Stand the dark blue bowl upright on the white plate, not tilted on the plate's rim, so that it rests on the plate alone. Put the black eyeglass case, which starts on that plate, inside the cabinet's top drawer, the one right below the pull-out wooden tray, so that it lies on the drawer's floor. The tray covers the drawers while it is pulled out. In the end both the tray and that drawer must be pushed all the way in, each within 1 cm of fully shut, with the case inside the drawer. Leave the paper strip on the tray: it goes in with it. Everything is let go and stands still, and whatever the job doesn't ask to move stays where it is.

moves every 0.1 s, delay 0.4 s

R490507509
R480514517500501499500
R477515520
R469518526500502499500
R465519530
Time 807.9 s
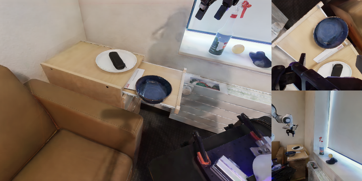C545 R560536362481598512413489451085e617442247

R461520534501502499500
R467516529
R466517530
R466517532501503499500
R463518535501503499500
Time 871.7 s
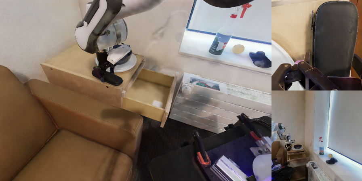C545 R470620388501600499450500413067e542496312

R500501500500500500460
hold
hold
hold
hold
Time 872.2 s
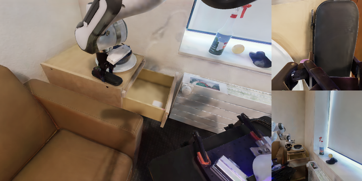C545 R469620388500600499450499414058e542496312

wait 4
R505484499
R509468498500501500490
R524465499500505500490
R538463498500510500490
R552465496499513499490
R546472492498511499490
R548478489498512500490
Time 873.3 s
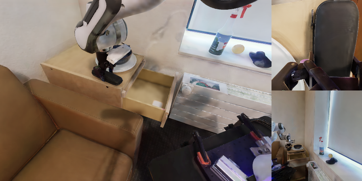C545 R470619389500600500449500414058e542495312

R549483487498514500490
R555486488498516500490
R547486488498514500490
R548485488499514500490
R549484488499515501490
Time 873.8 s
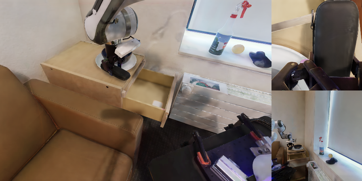C545 R482613393500600501439501421058e545487311

R553484488498516501490e526461495
R545485486498513501490
R546485486498514501490
R547485487498515502490
R551485487498516502490
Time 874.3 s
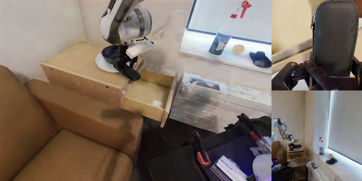C545 R497613395501600502426502433058e548481310

R543485486498513502490
R543490486498513502490
R543495485498514502490
R547500486498515502490
R537498486498512501490
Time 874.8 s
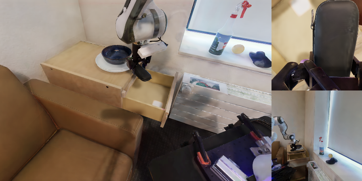C545 R513613396502600501415502447058e553475311

R527509485498509501490
R517519485498506502490
R512530485498505502490
R508528487498503501490
R505534489
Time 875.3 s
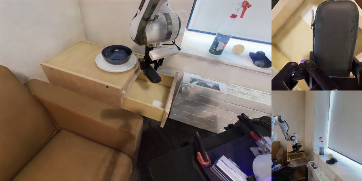C545 R528616397502600501408502462058e556474313

R501537491
R497541494
R496533496
R496535498499499503490
R495537498499499503490
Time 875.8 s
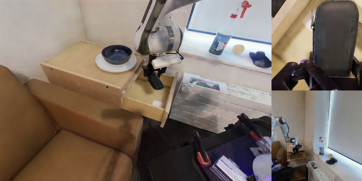C545 R533625395502600501406502467058e555478316

R494541498499498503490
R494534498499498503490
R494536498499498503490e506527518
R493535499498498503490
R493533499498498503490
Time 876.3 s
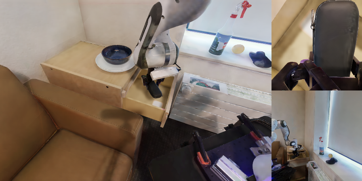C545 R534642394502600501405503469058e552489321

R494529500499497502490
R493522500499497502490
R493517500499497502490
R492513499499498502490
R492509499499498503490
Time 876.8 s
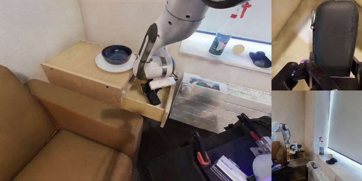C545 R534656394502600500405502469058e552500326

R493507499498498503490
R493506499498498503490
R494505499498498502490
R494505498499498502490
R493505497499498502490
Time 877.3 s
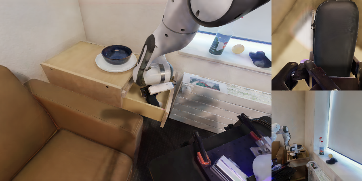C545 R534664394502600501405502468058e551508327

R493502497498498502490
R493499497498498502490
R493498497498498502490
R493498497498498502490
R493497497498498502490
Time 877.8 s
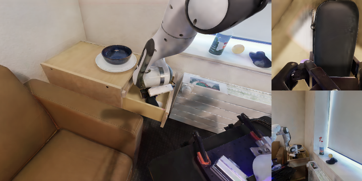C545 R534668394502600501405502468058e551511328

R493497497498498502490
R493497497498498502490
R494497497
R495498497
R496498496
R497498496
R497498496
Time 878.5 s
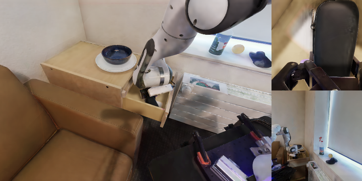C545 R534668394501600501405502468058e552511328

R498498496
R498498496
R498498496
R498498496
R498498496
R498498496
R498498496499499501527
R498498496499499501527
R498498496499499501527
R499497497499499500521
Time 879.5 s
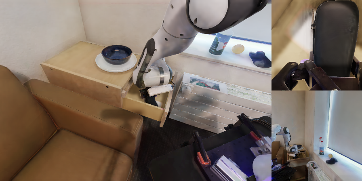C545 R533668395501600501405501468058e552511329

R502496499500499499512
R503496500
R503496500
R503496500
R503496499
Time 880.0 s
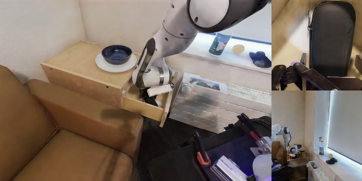C545 R532669394500600500406499467084e553511329

R504497499
R504497498
R504498497
R503499497
R502482497
R501465498
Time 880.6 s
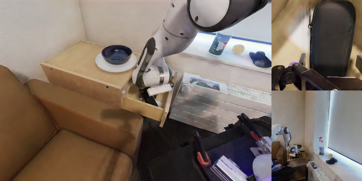C545 R532668394500600500406500466085e553511329

R502443498500497500500
R503426495500493501500
R507417491500486502500
R511413487500481502500
R522424481500477502500
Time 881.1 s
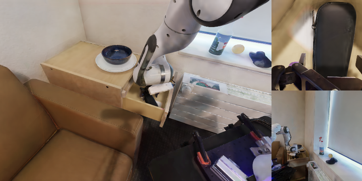C545 R533664395500600500406500466085e553506329

R532436477500475502500
R541457475501475503500
R545474476502477504500
R540486480503480504500
R539493482503481503500
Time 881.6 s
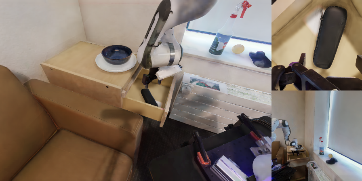C545 R536636395498600503414500448085e559483324

R537496484504481503500
R535496486504481504500
R536496487504481504500
R539495489504481504500
R538494491504482504500
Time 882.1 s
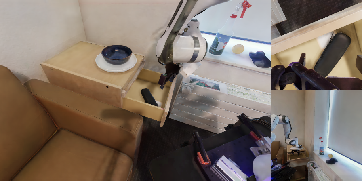C545 R552628387495600502430498429085e572470323

R534505493505483504500
R530515494505484503500
R524522496504486503500
R511535502504491502500
R499546508503495502500
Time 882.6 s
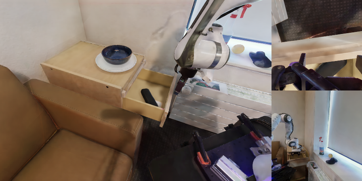C545 R569629379491600502451497413085e589466328

R491554512503498502500
R487548515503499502500
R484548520503500502500
R482548524503500502500
R475539527503501501500
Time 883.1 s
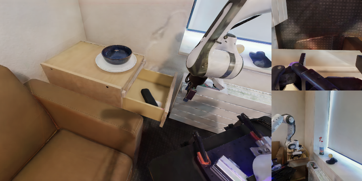C545 R578636374489599502464498407085e599471333

R469532529503501501500
R468523528503501501500
R469517527503503500500
R473514525502504500500
R475512523502505500500
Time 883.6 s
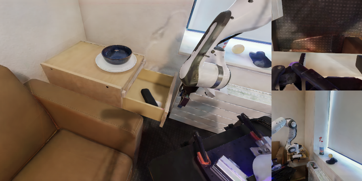C545 R574648374488599501466497406085e597482340

R468512525502505503500
R460512528503505506500
R461511527503505506500
R454511530503505509500
R449510531504505511500
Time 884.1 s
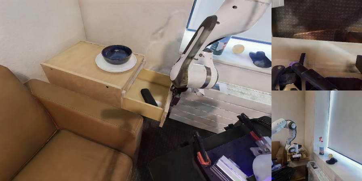C545 R563651379487599504469499405085e591487342

R449510531504505511500
R446510533505505512500
R444510534506504513500
R447510533506504512500
R446510534506504513500
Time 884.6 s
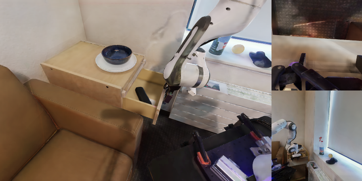C545 R552651384480598506468499405085e590490343

R445510534506503513500
R448510533506503513500
R446509534506504512500
R448508534506504511500
R451507533505504509500
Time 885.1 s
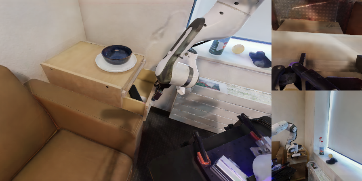C545 R536651389469595509467499405085e591496345

R455506531504504507500
R461506529504504505500
R466505527503504504500
R470505526502504503500
R477505523501504503500
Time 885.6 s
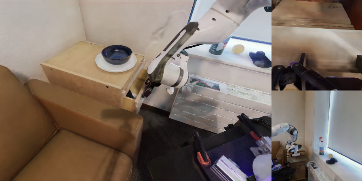C545 R521651395459591512467498405085e592504347

R480505521501504502500
R482505521501505502500
R482505521501505502500
R482504521500505501500
R482504521500505501500
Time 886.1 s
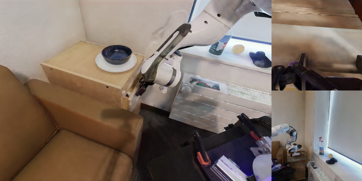C545 R513651398457589514469500405085e588507347

R483504520500505501500
R486504519501505501500
R489504518501505501500
R491505517501505501500
R492504517500505501500
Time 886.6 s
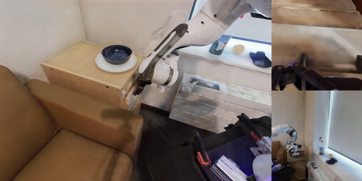C545 R509651400457589514469500405085e586508347

R492504517500505501500
R493504516501505501500
R495504514501504501500
R498505512501503501500
R502505510
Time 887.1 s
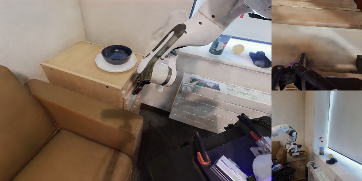C545 R508651400457589514468500405085e584508346

R504505508
R500500500500500500500
hold
hold
hold
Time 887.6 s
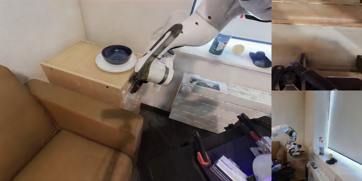C545 R505651403456589515466499406085e583510346

R511498496
R523496491
R535489486
R545481481
R543475479
R542459476501496500500
R541447473501495500500
R537444473501495500500
R534446472501495500500
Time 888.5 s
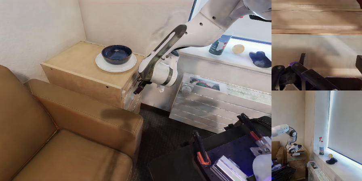C545 R512652402457589516462499407085e587508347

R525459474502494499500
R517471476502494499500
R511481479502494499500
R507485482502495500500
R506486485502495500500
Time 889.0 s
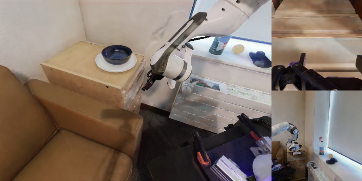C545 R524641400456588516461498408085e598498347

R507486487503495500500
R507488487502496500500
R506493486500497499500
R504498486
R501501490
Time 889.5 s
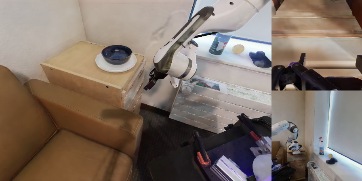C545 R525637398456588516463499407085e600493346

R499502494
R498503499
R498502502
R498502503
R498502503
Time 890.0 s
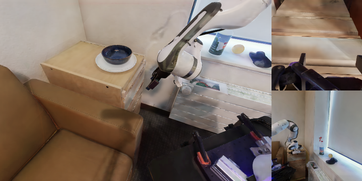C545 R528634394456589516466500406085e602490345

R498502503
R498502503
R498502503
R499502503
R499502503
R500503502
R501503501
R501504500
R500503500
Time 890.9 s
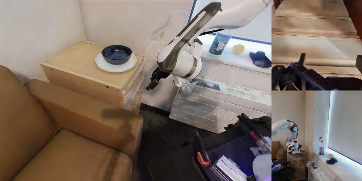C545 R527634394456589516466500406085e602490344

R500503499
R499502500
hold
hold
hold
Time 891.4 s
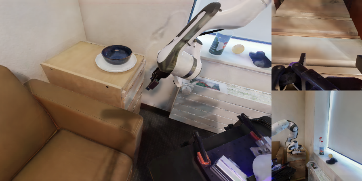C545 R527635394457589516466500406085e602490345

hold
hold
hold
hold
hold
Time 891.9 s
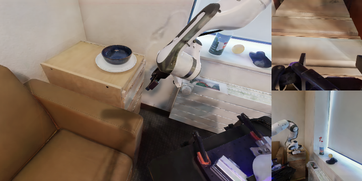C545 R527635395456589516466500406085e602491345

hold
hold
hold
hold
hold
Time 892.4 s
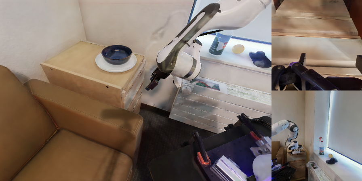C545 R527635395456589516466500406085e602491345

hold
hold
hold
hold
hold
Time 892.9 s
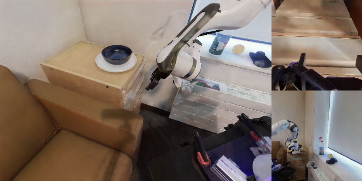C545 R527635395456589516466500406085e602491345

done
